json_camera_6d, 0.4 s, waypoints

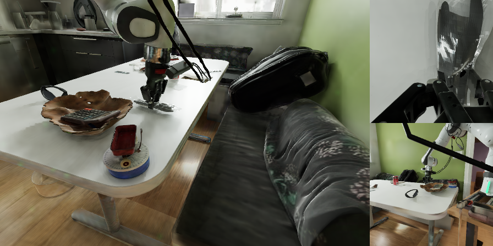R -120 -72 690, -16 82 56, -44 44 -78, 34. Camera 307, 3 -87 -50
{"arm": {"position": [-0.120, -0.072, 0.690], "rotation": [0.881, 0.371, -0.292, -0.445, 0.443, -0.778], "gripper": 0.034}}

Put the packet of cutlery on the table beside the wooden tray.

{"arm": {"position": [-0.121, -0.072, 0.698], "rotation": [0.882, 0.380, -0.278, -0.436, 0.436, -0.787], "gripper": 0.000}}
